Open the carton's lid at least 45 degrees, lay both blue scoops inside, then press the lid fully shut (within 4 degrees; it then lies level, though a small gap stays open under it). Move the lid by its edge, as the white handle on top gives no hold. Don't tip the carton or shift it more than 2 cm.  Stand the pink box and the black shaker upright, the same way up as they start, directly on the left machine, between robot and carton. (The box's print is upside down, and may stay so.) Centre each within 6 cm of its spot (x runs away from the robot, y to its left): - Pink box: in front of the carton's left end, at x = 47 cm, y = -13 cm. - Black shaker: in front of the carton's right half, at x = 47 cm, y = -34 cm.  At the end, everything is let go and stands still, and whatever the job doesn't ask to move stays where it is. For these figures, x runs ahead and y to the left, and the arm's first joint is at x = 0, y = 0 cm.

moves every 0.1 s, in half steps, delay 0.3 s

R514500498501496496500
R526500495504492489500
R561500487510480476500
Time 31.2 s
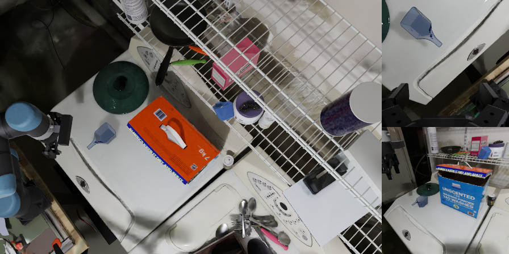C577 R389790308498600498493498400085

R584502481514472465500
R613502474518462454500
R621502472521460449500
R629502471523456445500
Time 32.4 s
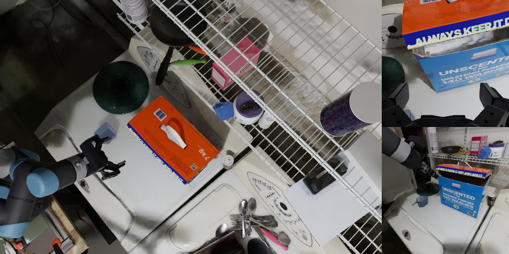C577 R442788297556570544556507418085

R535506492506488487500
R515506495503496495500
R506504497
R500506498
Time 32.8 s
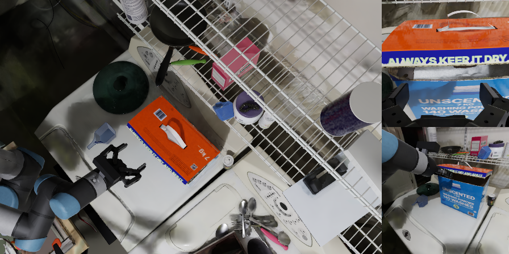C577 R455788294560555558569501428085

hold
hold
hold
hold
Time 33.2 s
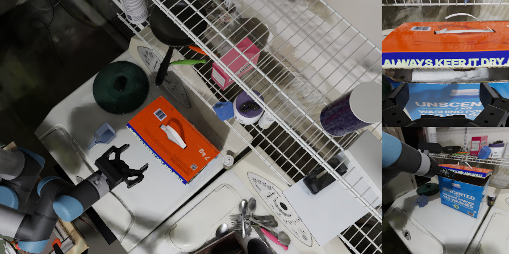C577 R457788294560553560570500429085

R507508507
R515514516
R532528531
R542536541
R547536544
R544530543
R530502529498498502500
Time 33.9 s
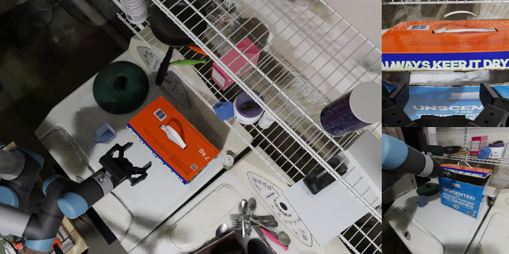C577 R460791297560553560570501429085

R520478521496498503500
R510444510489500508500
R508428511486500513500
R511408514477500520500
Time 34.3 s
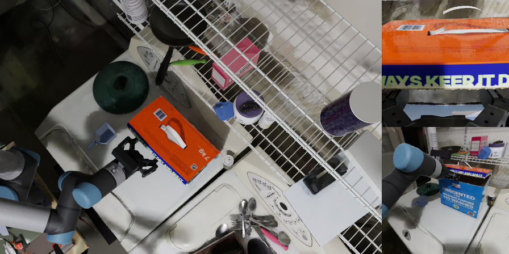C577 R467795303559554560570501429085

R516400520474498525500
R528400532470498528500
R535408538470500528500
R540424544472500525500
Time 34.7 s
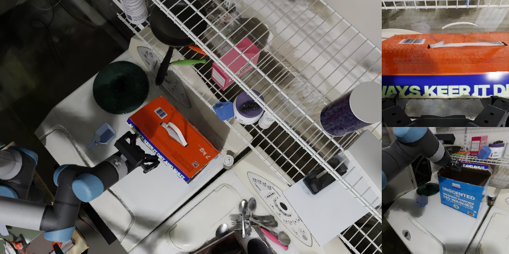C577 R469783305553565554570501429085

R538438542476500523500
R528462532485498517500
R519476525490500510500
R508490513495500505500
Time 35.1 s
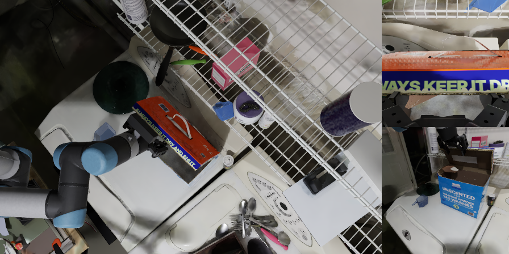C577 R475767311541582540570500429085

R503494508
hold
hold
hold
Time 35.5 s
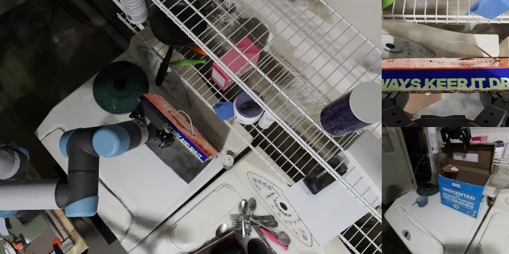C577 R478763314535587535570500429085

R488506502
R476512502
R441528500
R416538499498500500500
R384556496496500503500
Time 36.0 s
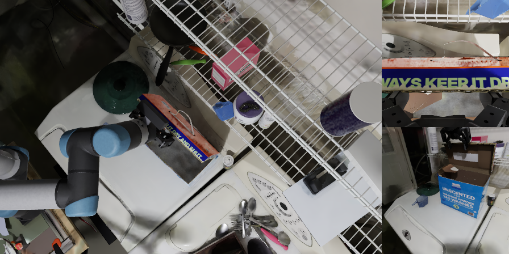C577 R478764314535587535570501429085

R373562496
R365576498496500503500
R370582501
R379594503496500503500
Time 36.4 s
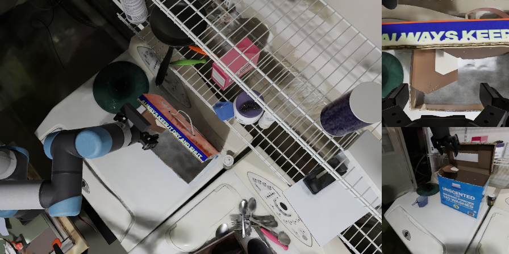C577 R462772314534588534570501429085

R385600506
R396610508496500503500
R402618511496500503500
R411624514
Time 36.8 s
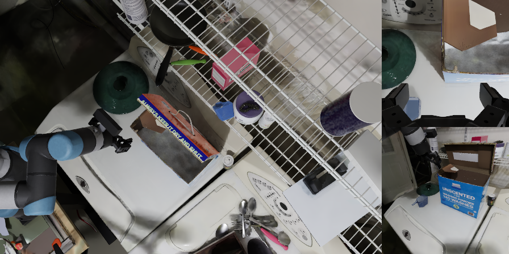C577 R440787314532589532570501429085

R413628516496500503500
R419622514
R425616513496500503500
R439594511
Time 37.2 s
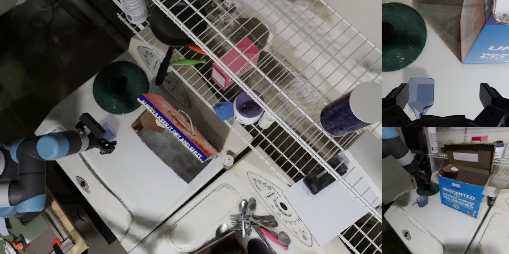C577 R423809316531590531570501429085

R449578509496500503500
R465550506
R474536505
R488516502
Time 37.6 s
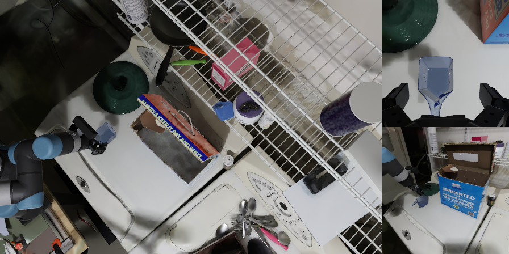C577 R411828318529591529570500429085

R494508501
hold
hold
R500510502
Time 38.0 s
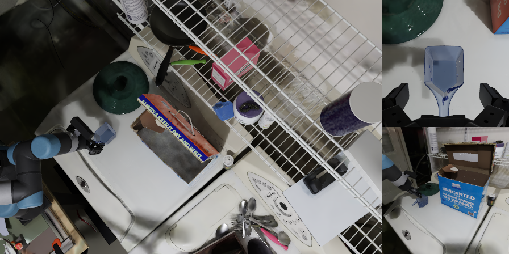C577 R407834318529591528570500429085

R503518506
R508540513
R513556518
R516564520
R515556518
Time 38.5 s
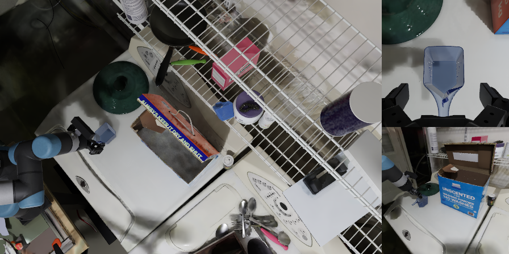C577 R407836319529591528570500429085

R508540511
R505528507
R500514502500500500460
R500508502500500502460
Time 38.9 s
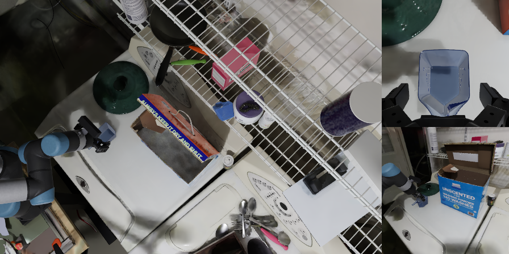C577 R410845322529591528570500429085

R498504500500500500460
R498502500500500500460
R498502500500500500460
R498502500500500502460
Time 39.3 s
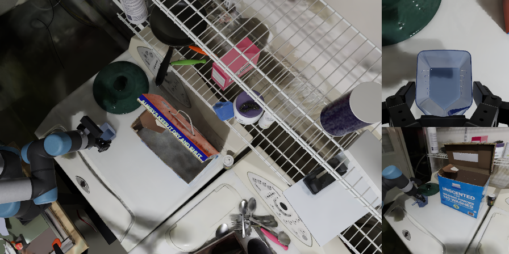C577 R411848323529591529570500429066

R500490500500500500460
R500478500
R500458500
R500446500
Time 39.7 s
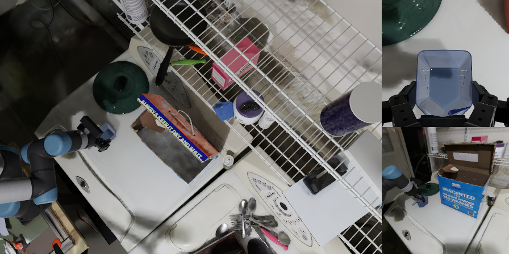C577 R411848323529591529570500429062

R502450500
R502464500
R502482502
R504488501
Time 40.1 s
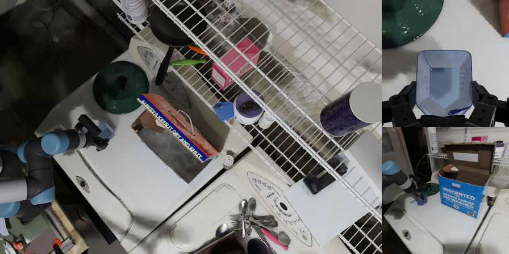C577 R410841323528592528570500429062

R504494501
R504496499
R502496500
R502496500
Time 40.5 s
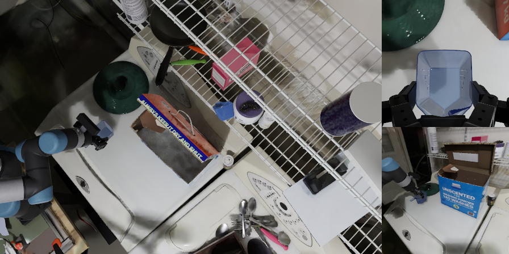C577 R410838323529592528570500429062

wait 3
R507486495
R512474490502502500490
R526442475508502497490
R536418463511502494490
R550386448513500492490
R555374443515500491490
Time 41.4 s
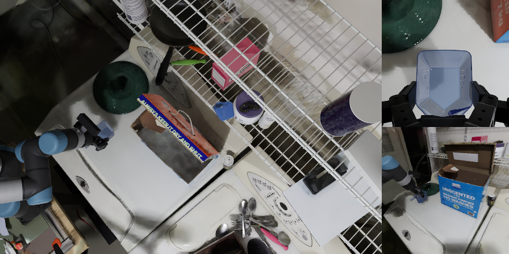C577 R412835322529591529570501428062

R558364441515500491490
R558366441517502491490
R569370443517502491490
R579376443517502491490
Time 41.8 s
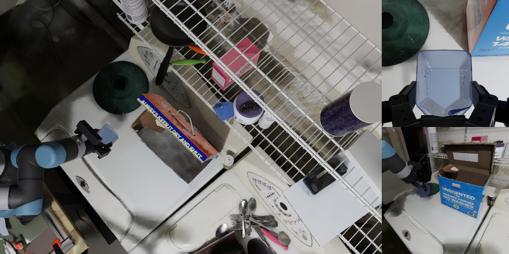C577 R421815313533587536569503428061

R598392448517500491490
R613406451517500491490
R633436462519500491490
R645454468519502491490
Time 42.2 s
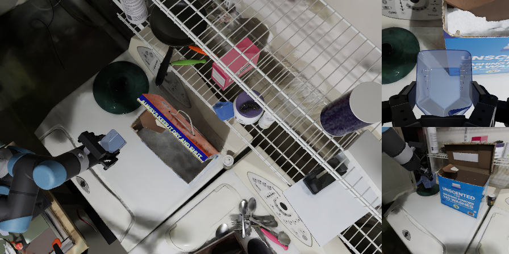C577 R433792303539581544569506428061

R653480479517502491490
R655492482517502491490
R653508495517500491490
R651512503518500489490
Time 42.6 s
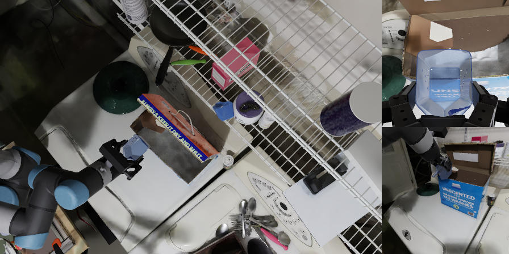C577 R457780296544573553569510429061

R630532523518498489490
R612546537516498489490
R565576547504498501490
R535594547492498514490
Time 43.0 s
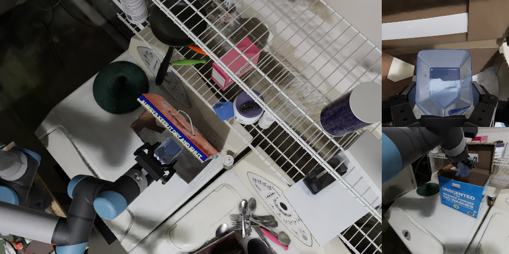C577 R484780295549564559570512429061

R498606543483496528490
R487604539479494532490
R477594532480492536490
R477590531482490538490
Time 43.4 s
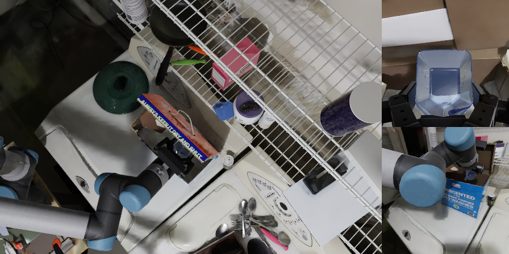C577 R496793302547564561570515430061

R477582529485488539490
R477578529487488539490
R478572526489488539490
R478570524488488537490
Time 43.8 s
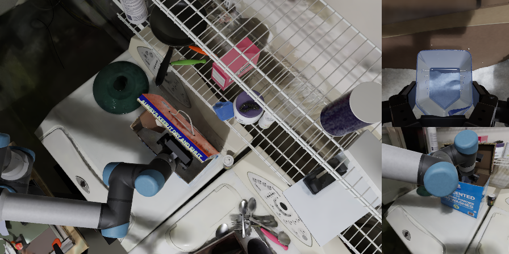C577 R492809308528579554570522432061

R483552519491490528490
R488536514493494519490
R495518507497498509514
R497512505499498504513
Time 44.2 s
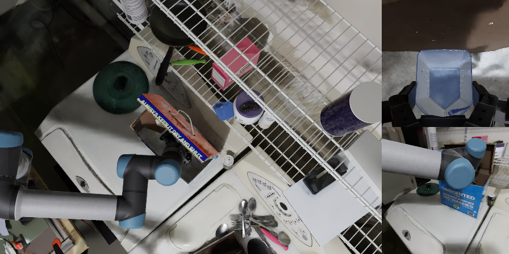C577 R488821312505587549568533434061

R498508502500500502513
R498506502500500502509
R498506502
R498506502
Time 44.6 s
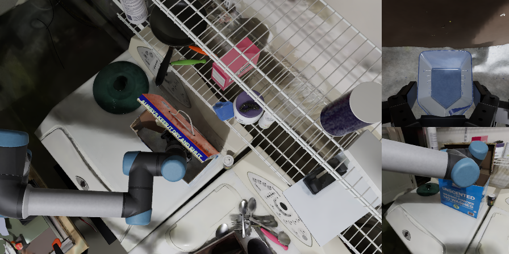C577 R487824313500588547567535435070

R498506502
R498504502
hold
hold
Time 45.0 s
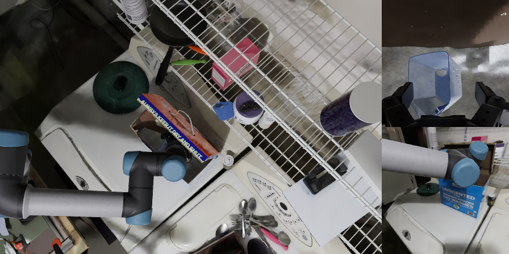C577 R487824313499588547567535435075

hold
R502490498504500497500
R505476493507500495500
R511440484514500487500
R514412477519500480500
R506382466522502474500
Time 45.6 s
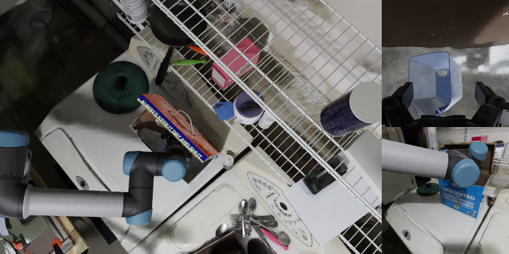C577 R487824313500588548567536435075

R497372458519504470500
R473362450512508467500
R456362447508512464500
R443356455502518465500
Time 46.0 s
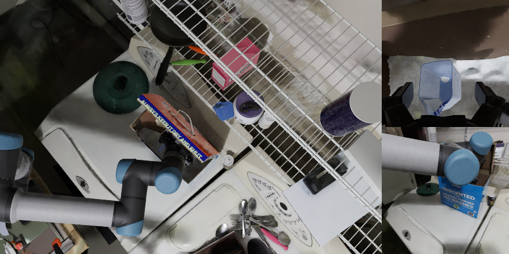C577 R489810309510581558571535439075

R444354461498522464500
R451348476494526469500
R456348483492530469500
R489352504498532486500
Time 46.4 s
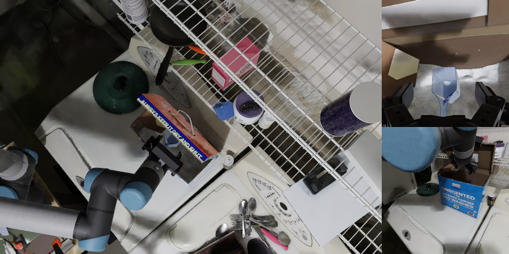C577 R482786301530574560572523435075

R516360520502532500500
R560376542510530523500
R585392554515530536500
R604420559518526542500
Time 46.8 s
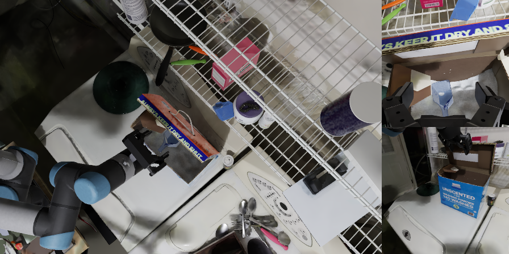C577 R476760300550570550561512422075

R606442556517524540500
R606494546511516527500
R607532540507510519500
R599572529501504508500
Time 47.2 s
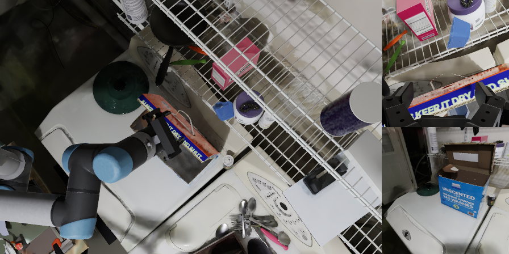C577 R491743309543576548543530415075

R594582526
R577578519
R566564515
R542538509
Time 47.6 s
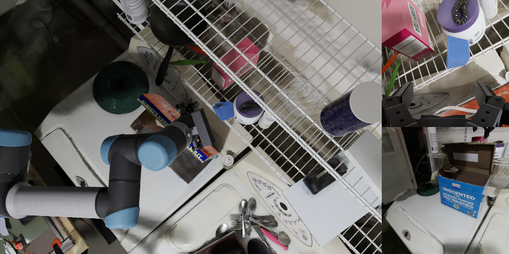C577 R510749316537579549533538414075

R530524507
R511506502
R506500501
R500496500
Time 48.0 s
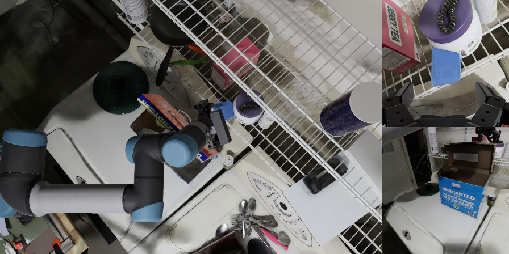C577 R521761319537579549533538413075

R500494500
R500494500
R500492498
R500494498
R500498500
hold
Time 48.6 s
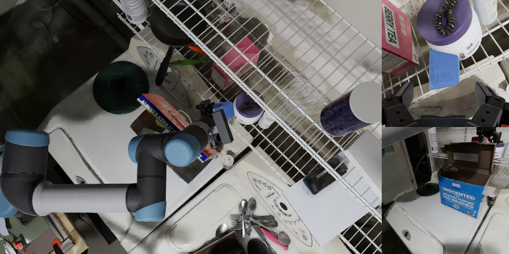C577 R522762319537579549533538413075

R499512506
R500526512
R502552524502502500500
R506564531
R503558528
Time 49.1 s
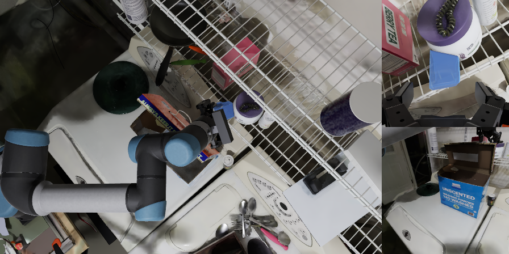C577 R522763319538579549533538413075

R502536520
R500518510500502500460
R499508506500502500460
R498506502500500502460
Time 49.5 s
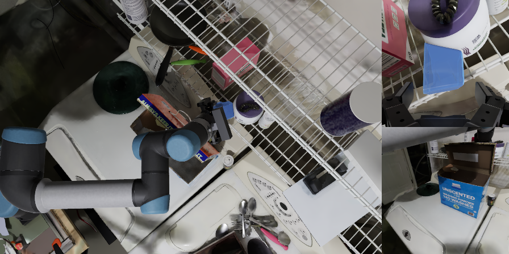C577 R523773324538578549532538413075

R498502500500500500460
R498500500500500500460
R500502500500500500460
R498502500500500502460
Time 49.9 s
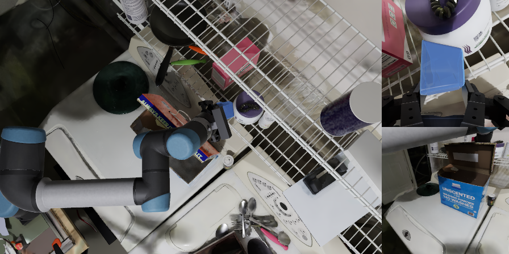C577 R523774325538578549532538413042

R500502500500500500460
R501492496
R501484492
R501462484
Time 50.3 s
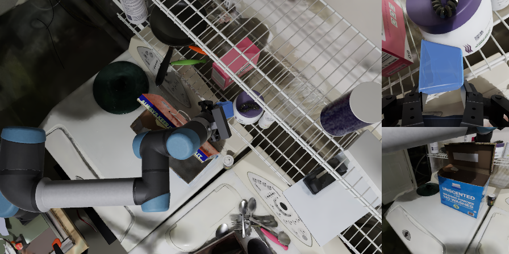C577 R523774325538578549532538413040

R502450477
R503442473
R503448473
R504462479
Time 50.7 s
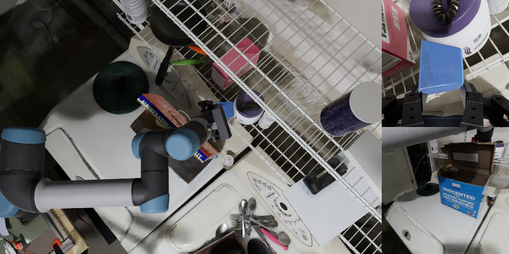C577 R523770323538579549532538413040

R505474485
R504492491
R503498493
R501502496
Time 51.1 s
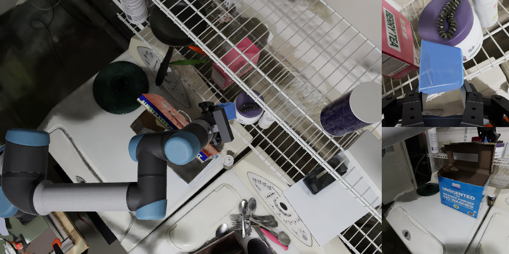C577 R523761320539578549532538413040

R502502498
hold
R502500498
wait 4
R495492495497496494490
R488480492494492489490
R471450485487484474490
R458426479483478462490
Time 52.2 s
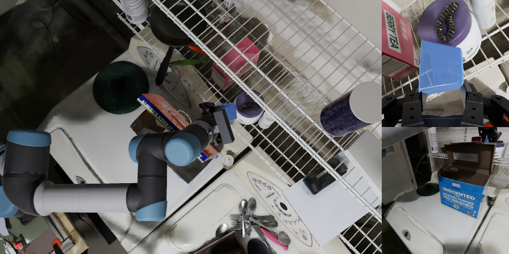C577 R523760319539578549532538413040

R442404472479472449490
R437394469476470445490
R424394459479472451490
R414400450482474458490
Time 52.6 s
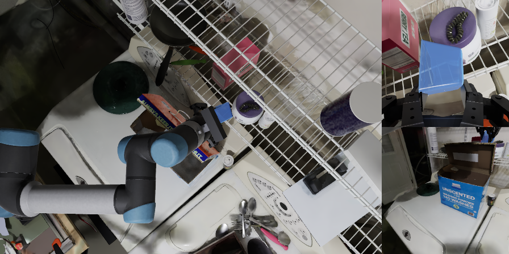C577 R518752316546575547546525415040

R395416436493482475490
R383426427499488484490
R375452415505494495490
R372468411504496497490
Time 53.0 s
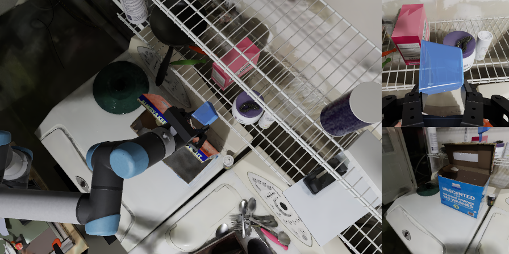C577 R505735309558566548564499423040

R385514413
R396546419
R426592440496500501490
R448610461492502503490
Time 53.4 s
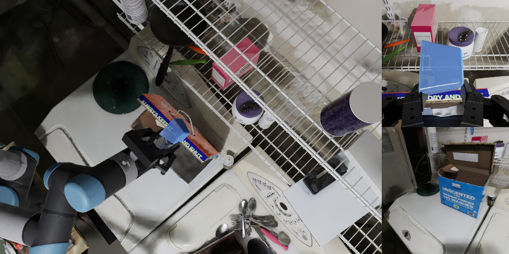C577 R484728293559562552567498426040

R489634498489502508490
R512640520486502511490
R534642545484502511490
R542640551484502513490
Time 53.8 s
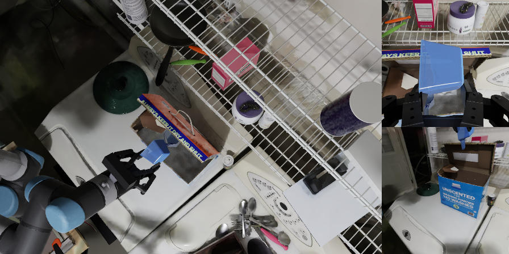C577 R472744283558565550567497426040

R547640557484502513490
R546640555486502515490
R541630548487500517490
R538618540489498520490
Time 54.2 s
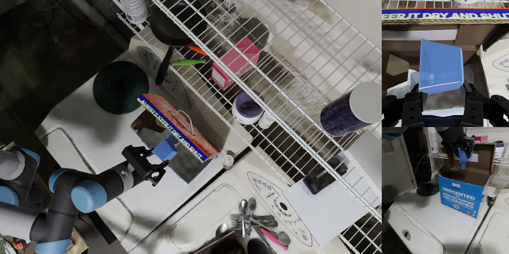C577 R478769290554573542566495425040

R532600529492494522490
R529590523494492523490
R525576516496492523490
R523572516496492523490
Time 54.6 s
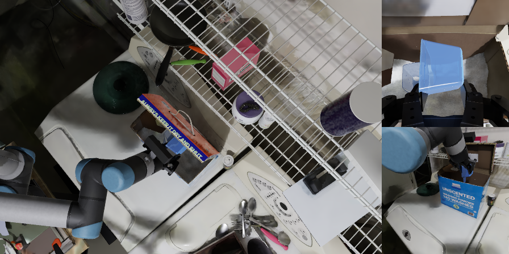C577 R486791297545581537567496426040

R523566514498492523490
R523568514498492523490
R523566512498492523490
R523564514496492521490
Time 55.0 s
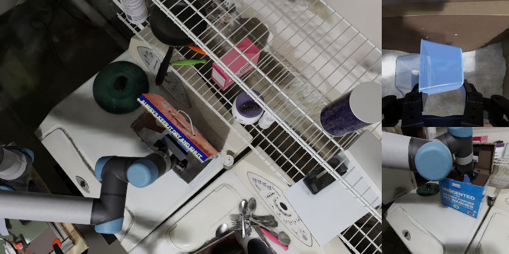C577 R490806300531588536570505429040

R516548511497492517490
R512534510498494513490
R503516506499496506516
R503506506498498502516
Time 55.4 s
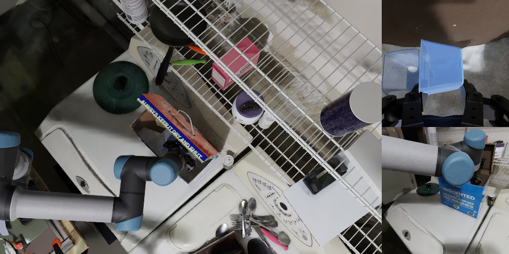C577 R495818302517592536572514432040

R499500504500500500516
R499500504500500500512
R499500504
hold
